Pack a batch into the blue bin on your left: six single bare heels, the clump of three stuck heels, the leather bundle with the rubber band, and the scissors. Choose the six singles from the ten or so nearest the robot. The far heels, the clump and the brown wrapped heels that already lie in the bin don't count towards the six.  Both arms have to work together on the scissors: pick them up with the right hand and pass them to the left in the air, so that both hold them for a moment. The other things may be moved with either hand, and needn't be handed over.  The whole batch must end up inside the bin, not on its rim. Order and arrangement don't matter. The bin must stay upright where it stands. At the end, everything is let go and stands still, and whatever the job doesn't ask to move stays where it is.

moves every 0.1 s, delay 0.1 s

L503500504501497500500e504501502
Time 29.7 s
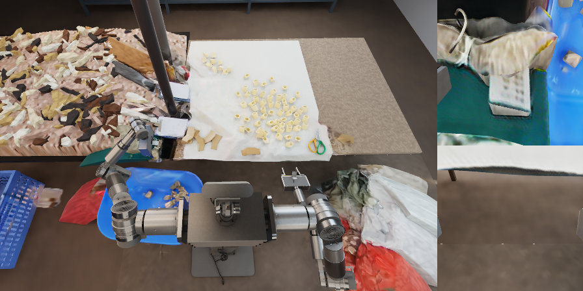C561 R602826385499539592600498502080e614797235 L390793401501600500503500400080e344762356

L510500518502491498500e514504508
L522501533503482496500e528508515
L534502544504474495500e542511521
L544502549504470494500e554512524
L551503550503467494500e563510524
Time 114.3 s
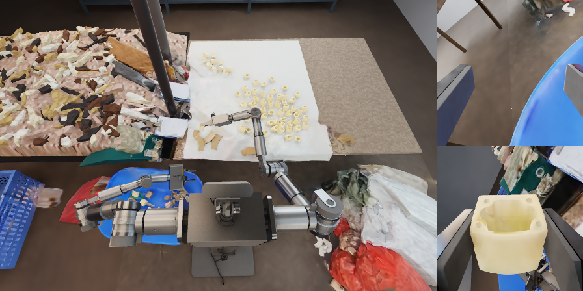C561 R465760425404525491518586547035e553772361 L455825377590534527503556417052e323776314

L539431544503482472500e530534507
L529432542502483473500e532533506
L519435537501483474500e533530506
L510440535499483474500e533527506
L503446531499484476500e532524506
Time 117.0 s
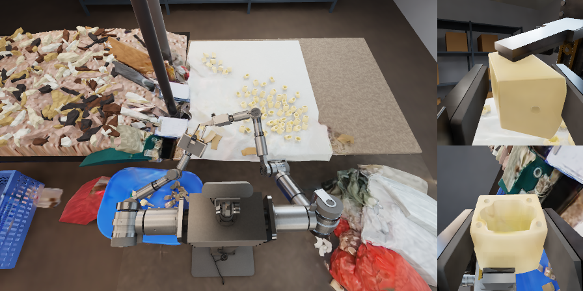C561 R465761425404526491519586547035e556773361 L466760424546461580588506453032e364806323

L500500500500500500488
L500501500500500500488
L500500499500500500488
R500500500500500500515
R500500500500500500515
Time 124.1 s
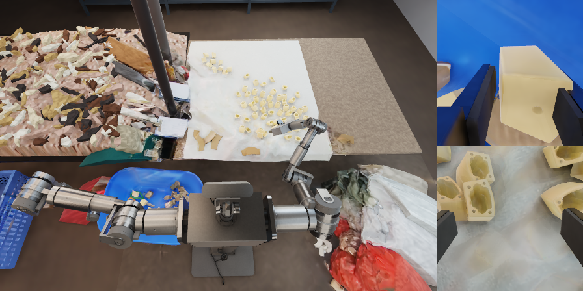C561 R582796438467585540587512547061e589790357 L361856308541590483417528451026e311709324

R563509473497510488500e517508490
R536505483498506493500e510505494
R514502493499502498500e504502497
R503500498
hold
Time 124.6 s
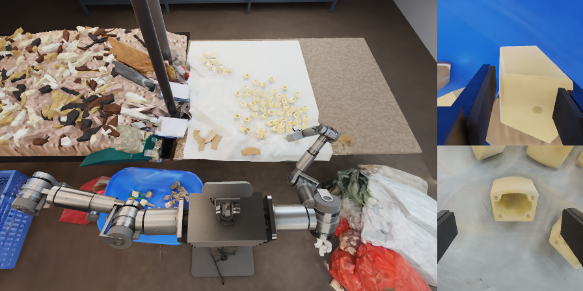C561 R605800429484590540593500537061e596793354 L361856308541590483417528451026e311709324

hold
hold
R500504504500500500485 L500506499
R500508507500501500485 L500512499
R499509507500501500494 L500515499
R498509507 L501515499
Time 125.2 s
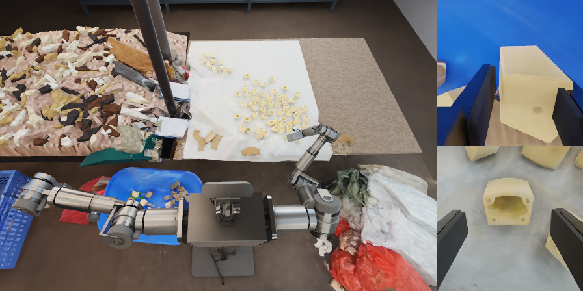C561 R606802430485590540593499536048e596793354 L360859308541590483417528451026e310712323

R499506504 L501510498
R499508503 L501508498
R498512505 L500510500
R497514505 L500511499
R497511504 L500509498
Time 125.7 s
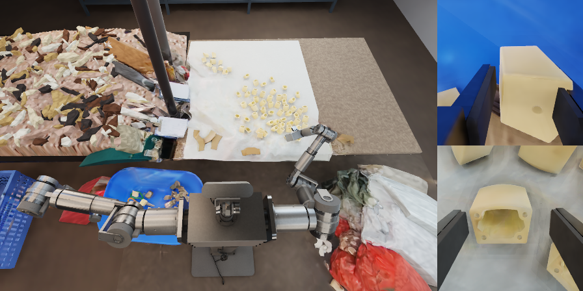C561 R606807433485590540593499536047e595794353 L360864308541590483417528451026e310717323

R498509503 L500508499
R498508503 L500508499
R499505501500500500479 L500504498500500500519
R499501500500500500479 L501501499500500500519
R500500500500500500492 L501500500500500500508
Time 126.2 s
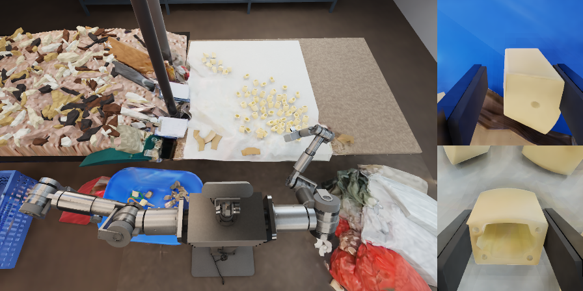C561 R605810435485590540593499536035e594796351 L360868307541590483417528451040e309721322

R500500500500500500493
R500500500500500500493
hold
R500488500 L496489502
R500476500 L492478503
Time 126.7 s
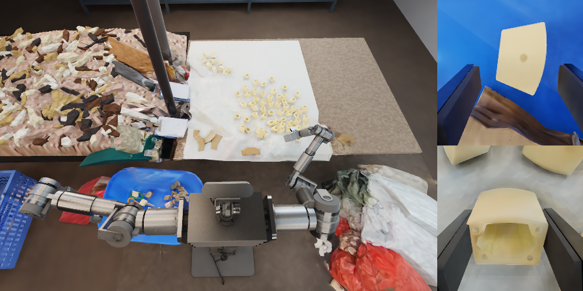C561 R605810434485591540593500536035e594795352 L360867307541590482417528451044e310719322

R500458502 L494467506500500501508
R500446502 L497461504500500501508
R502463503 L498476504
R502486503 L498493504
hold
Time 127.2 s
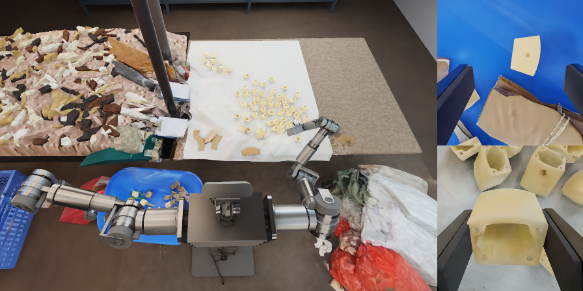C561 R604792435485590540593500536035e595786361 L358854308540590482417527451052e312706325

hold
hold
R493500502500498501490e498499501
R472500508500492504490e492497503
R443499514501484507490e485495505
R416495515502477511490e478492507
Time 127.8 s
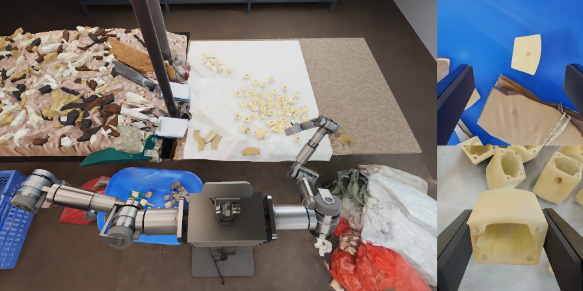C561 R597793436478590538590503543035e594785361 L358854308540590482417527451052e312706325

R395491511501472515490e472489508
R380485503501468518490e467486509
R371477491501467520490e464485508
R370471477499467521490e462484506
R375466466498468522490e462482505
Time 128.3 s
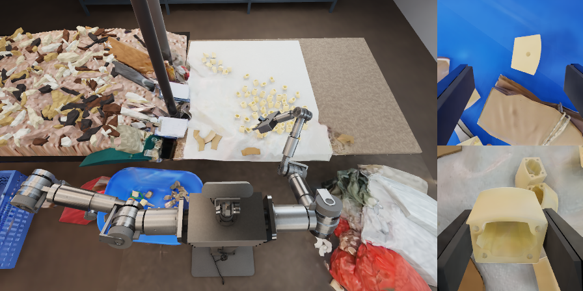C561 R539785436436575516550525583035e579780365 L358854308540590482417527451052e312706325

R386462458497470522490e464483503
R402462453496474520490e467483501
R419464454495478517490e470485500
R437470460494482514490e475486500
R456477469495487510490e481489499
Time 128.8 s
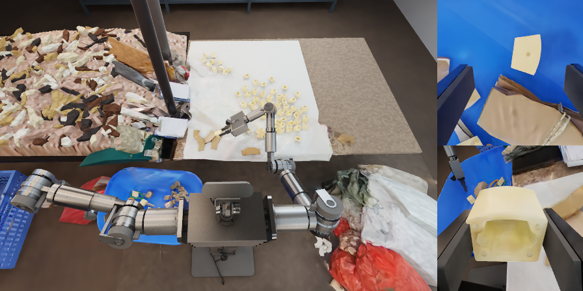C561 R488767414415546476496540591034e563772366 L358854308540590482417527451052e312706325

R475486481497492506490e489494499
R490494492499497502490e496498500
R498499498
hold
hold
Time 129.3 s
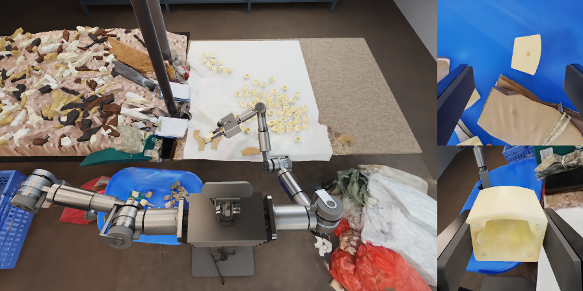C561 R478761407414539465483543589034e558769365 L358854308540590482417527451052e312706325

hold
L504501504501499499500e498502497
L516502512503496496500e495508491
L532504526506492492500e490516484
L549504539509489487500e487526477
L565500553511486483500e486537473
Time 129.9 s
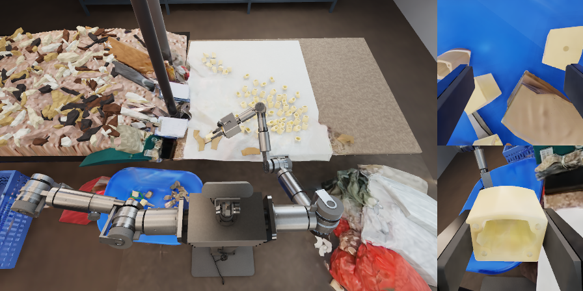C561 R478761407415539465483543589034e558769365 L367855315548587491424536446052e310712321

L577492565512484479500e488547472
L586481576513484476500e492556475
L594466586515484473500e499564481
L597451590515485471500e506570488
L597436586514487469500e515573498
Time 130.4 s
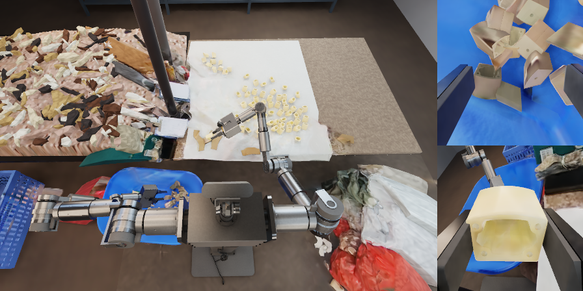C561 R478761407415539465483543589034e558769365 L407847352575560526462572442052e307737310

L594421583514489468500e523572509
L589408576512492468500e531568519
L582401565511495469500e537561527
L573398553511496471500e541552532
L563401540509498474500e543542535
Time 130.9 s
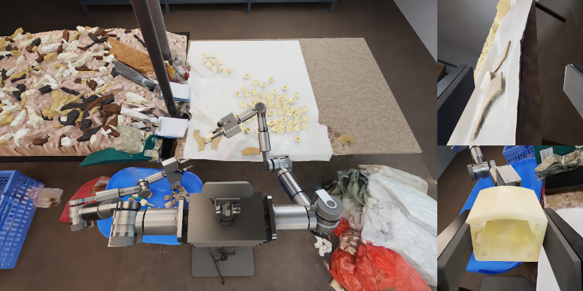C561 R478761407415539465483543589034e558769365 L450805391588506548516589458052e319769316

L553410528507501478500e541532534
L541423518506502482500e536522530
L529441510504501486500e528514523
L517465505503501492500e517508514
L507486501501501497500e507503506
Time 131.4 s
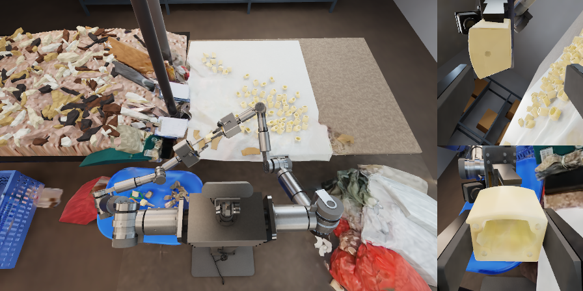C561 R478761407415539465483543589034e558769365 L472768403584473547545583468052e336783330

L502497500
hold
hold
hold
L504497503
L509494506
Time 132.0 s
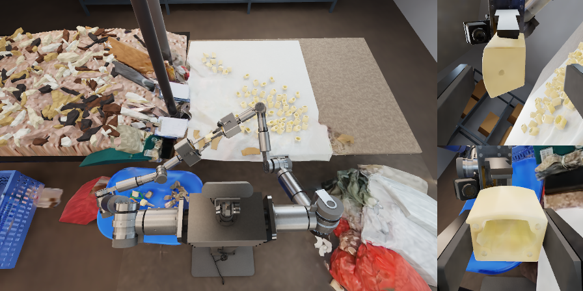C561 R478761407415539465483543589034e558769365 L473765403584472546546583468052e338784331

L511492508e519522494
L511492508e522526490
L510493507
Re507502503 L506495504
Re507502503 L502497502500500499464
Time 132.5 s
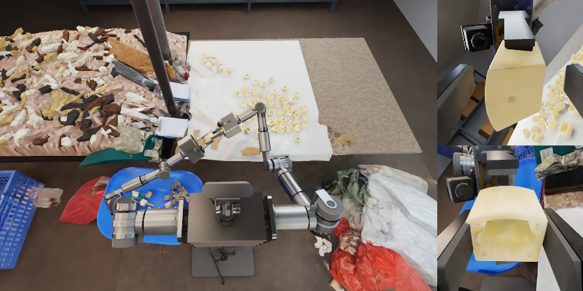C561 R478761406414538465483543589034e558769365 L478761406584471546546583468052e345792330

R501502502 L500500501500500500464
L500500500500500500482e503504496
L500500500500500500491e503505496
L500500500500500500492
L500500500500500500492
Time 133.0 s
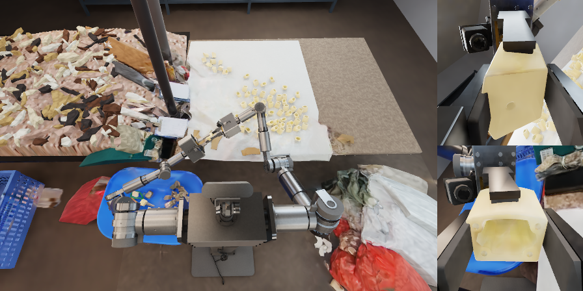C561 R478761407414539465483543589034e559770366 L479761407584471546546583468025e347793329

R500500500500500500515
R500500500500500500515
R500500500500500500506
hold
hold
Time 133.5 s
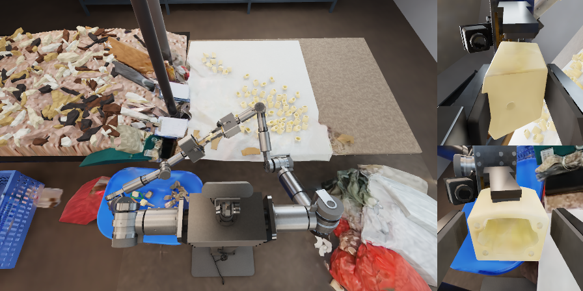C561 R478761406414539465483543589049e560769366 L478761407584471546546583469025e347793329

hold
R503491501500500500512 L494495498
R506482502500500500512 L487490495
R508473503 L481485493
R509467504 L478483492
R505479503 L486489495
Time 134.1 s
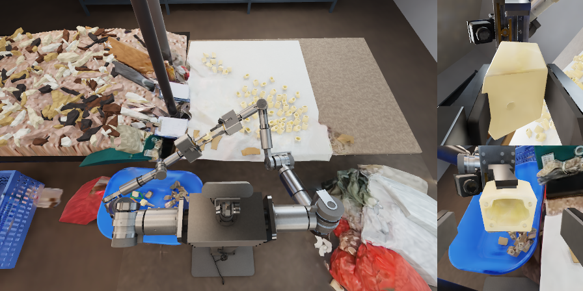C561 R480753407415539465484543589061e560766368 L473757405584470546547583468025e343792326

R502493502 L496499499
L500500500e502504496
Le506512491
Le507514490
Le507514490
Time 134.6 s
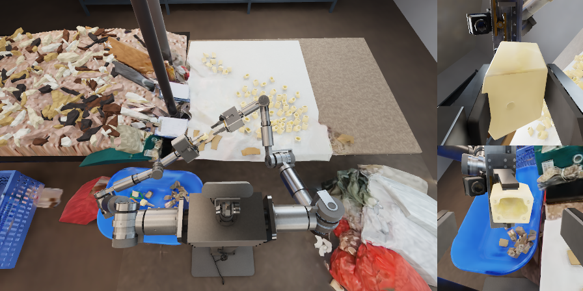C561 R481749408414539466483542589061e561763370 L471756404584471546546583468025e336783330

L500504499499501501490e494490505
L500518497495503505490e489484506
L499536493489506511490e483478504
L493552490484509516490e478472502
L484561484480511519490e474464501
L473567479477510521490e471457499
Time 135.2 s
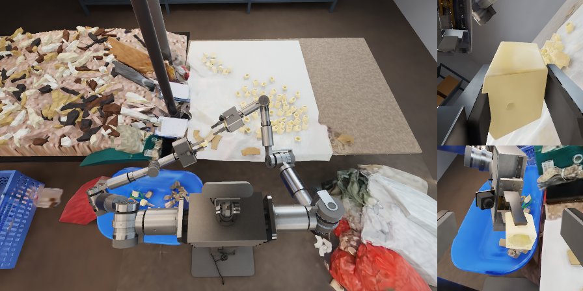C561 R481749408414539466483542589061e561763370 L470773399592495539527580447025e329773331

L461567472474509522490e471452496
L449561465472509521490e471449493
L441549461471507520490e473448489
L438536459471504518490e476449486
L440523458473503515490e480452485
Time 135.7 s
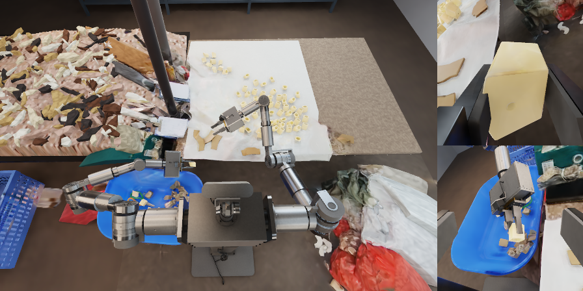C561 R481749408414539466483542589061e561763370 L448803379590542512491544411025e316750328

L446512461476502513490e484457484
L455503467480500510490e488464485
L467498475485499506490e491473487
L480498486492500504490e495483492
L492499495497500502490e498493497
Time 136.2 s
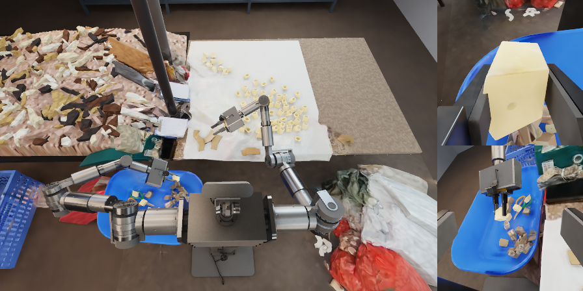C561 R481749408414539466483542589061e561763370 L426808361581557490484506402025e309732321

L498499499
hold
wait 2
L494510497498499502490e499501498
L477534486492495508490e497501492
L454561468484491516490e495500485
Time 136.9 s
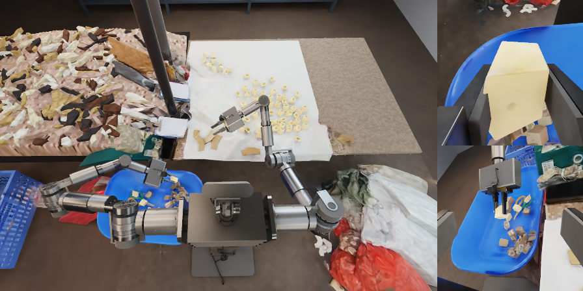C561 R481749408414539466483542589061e561763370 L422811359579560489486501401025e308731320

L434579447479490522490e494498481
L422583430477490525490e494496482
L417574419476490526490e495493484
L421558417478493525490e496491489
L435539429483496520490e498492494
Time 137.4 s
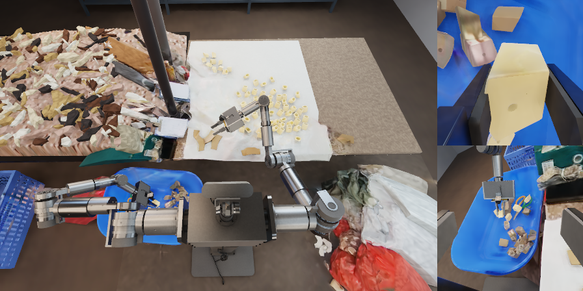C561 R481749408414539466483542589061e561763370 L387848329553581474511463408025e306729312

L460520454490498512490e499494497
L483507479496499505490e500497499
L496502494
hold
hold
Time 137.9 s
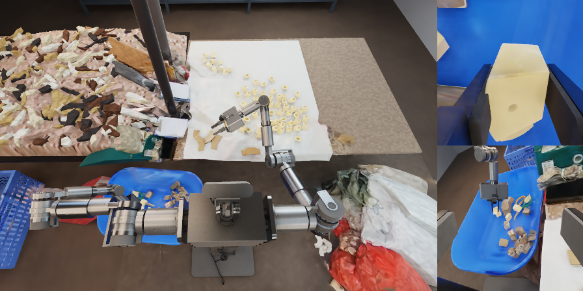C561 R481749408414539466483542589061e561763370 L373856313541584465520454413025e305727311

hold
R503503502500501499500e502501500
R513511509498504494500e509503502
R528523518495509488500e519504505
R544532527493514483500e529506507
R560540533491519479500e538508507
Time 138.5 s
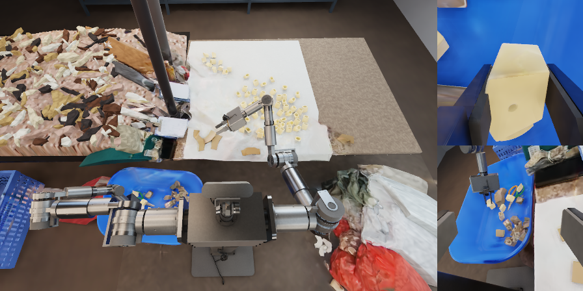C561 R489756413417547471497548588061e567764371 L373856313541584465520454413025e305727311

R575546536489524476500e546508507
R589548536488528474500e552508505
R601549532487531472500e556507503
R611547527487534472500e559506499
R617543521488536473500e561505496
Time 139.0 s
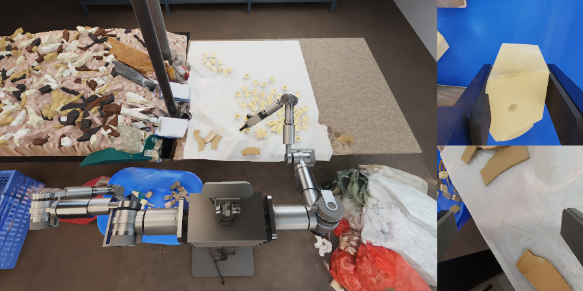C561 R531780431438579494560552561061e590767374 L373856313541584465520454413025e305727311

R620538512488537474500e561504492
R619531503489537475500e558502489
R613524496491536477500e554501486
R604518490493533479500e549500485
R591513486495529482500e542499485
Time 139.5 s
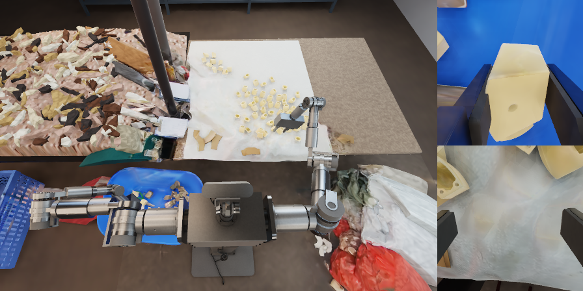C561 R590796435479598504598521496061e618769371 L373856313541584465520454413025e305727311

R574508485496524485500e534499486
R554505487497518489500e525498489
R531502492499510494500e515499493
R513501497500503498500e506500497
R503500500
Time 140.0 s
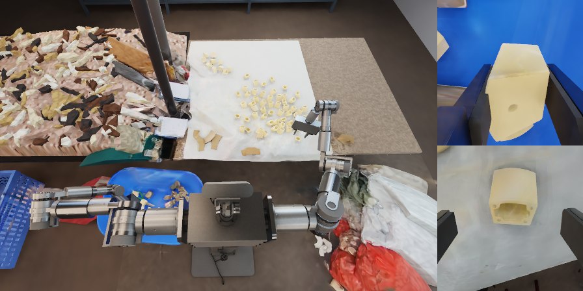C561 R619800431500600503593501464061e632769365 L373856313541584465520454413025e305727311

hold
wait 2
R500503499500502500500 L499505499
R499506499500504500500 L498511497
R499507499500505500500 L499514496
R499506499500504500500 L499514496
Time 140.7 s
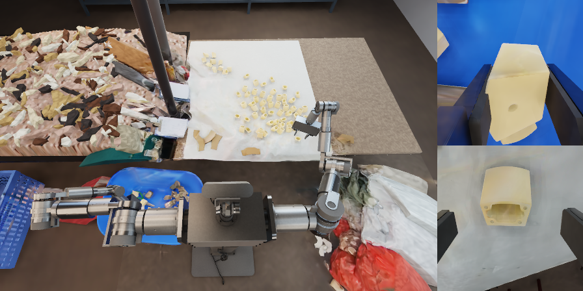C561 R620801430501600502591500460061e632770365 L373858313541584465521454413025e306729310

R500504499500503500500 L499510497
R500508500e493507499 L500508498e500512492
R500513501e492509498 L500508499e500514490
R497516500 L500510493
R499515499 L501510496
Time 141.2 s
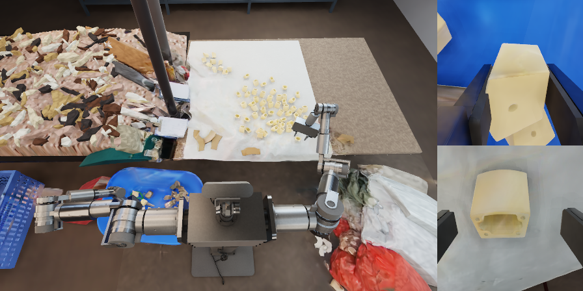C561 R620806430501600502590500456061e631773363 L372863313541584466520455413025e306734308

R500511499 L501507500
R500509499 L501506500
R500508500 L500507500
R500505500499500500466 L500504500500500500520
R500501500499500500466e495502501 L501501500500500500520
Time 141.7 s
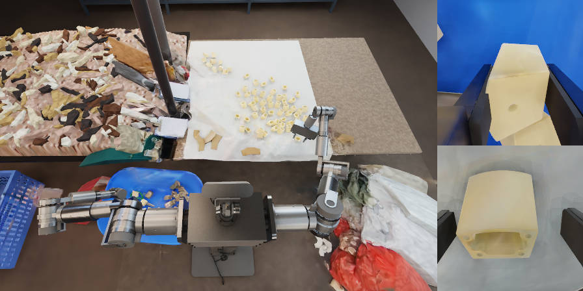C561 R620811430501600502590500456052e631775361 L372867312541584465521454414030e306738307

R499500500500500500484e495502501 L500500500500500500509
R498500500501500500493
R499500500500499500493
R500500500500499500493
R500488500 L496490503
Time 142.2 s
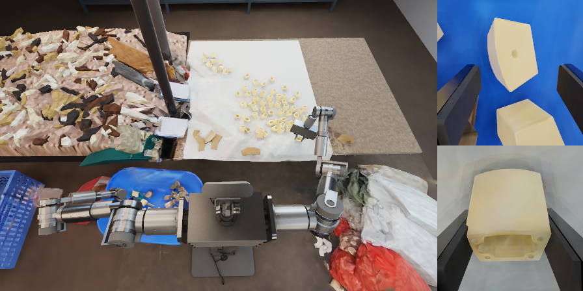C561 R620811430501600502590500456034e629775362 L372867312541584465520454413044e306737307

R500476500 L492479507
R500458502 L493468506500500500508
R500446502 L496463503500500500508
R500464503 L497477500
R500487503 L497493500
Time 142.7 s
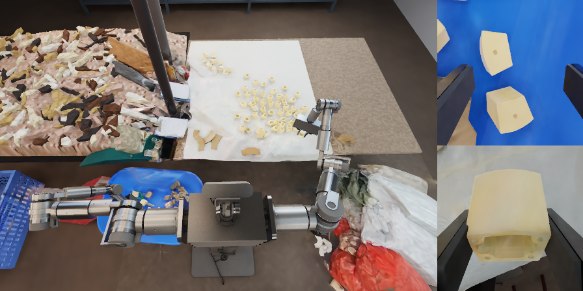C561 R620795429501600502590500456034e629768367 L371855313542584465520454414051e305726310

hold
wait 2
R496501501500499501490e498500501
R486501503500495503490e492501503
R472500506501489505490e485502506
R456500509501483508490e476502509
